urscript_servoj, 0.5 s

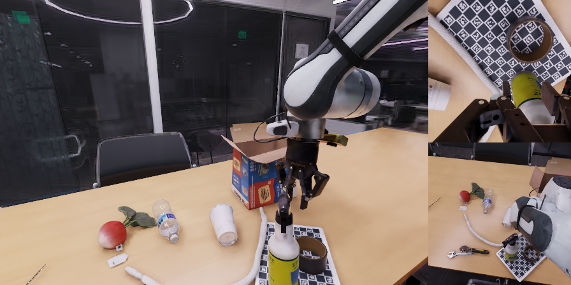R joints 1 -11 5 -149 9 135 -101, 406 57 194, -7 7 -100, -98 -17 6, 42. Camera 56 434 501, 88 -38 -29, -40 -92 -2
servoj([0.0214, -0.1860, 0.0842, -2.6033, 0.1526, 2.3543, -1.7678])
rq_move(135)

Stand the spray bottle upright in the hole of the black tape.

servoj([0.1214, -0.4129, 0.1441, -2.5399, 0.0882, 2.0723, -1.8277])
rq_move(98)
